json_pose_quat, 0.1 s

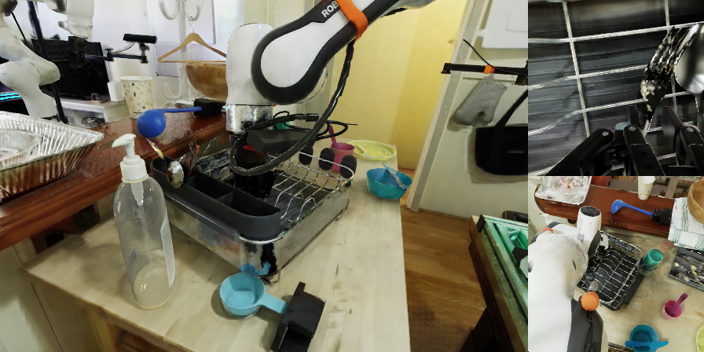R 605 199 61, -10 19 -98, 39 91 14, 24. Camera 391 614 380, 36 -82 -44, -91 -42 4
{"arm": {"position": [0.605, 0.199, 0.061], "rotation": [0.070, -0.196, -0.975, -0.085], "gripper": 0.024}}

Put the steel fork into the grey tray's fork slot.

{"arm": {"gripper": 0.000}}
